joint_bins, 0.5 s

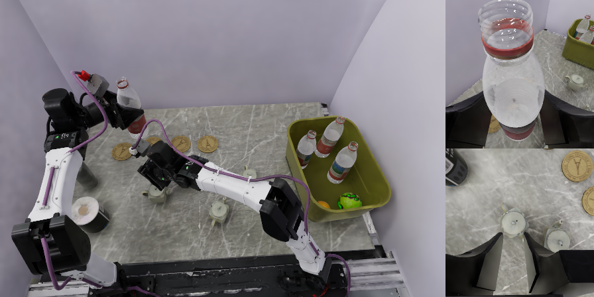R joints 57 125 112 -27 -1 -1, 314 194 172, 40 66 -63, 86 -51 1, 31. L joints 8 92 86 -2 60 6, 450 225 378, 61 -79 -6, -79 -61 1, 59. Camera -124 -5 955, 57 -4 -82, -6 -100 0

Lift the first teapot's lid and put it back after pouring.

128 138 132 133 128 128 90 128 128 128 128 128 128 163
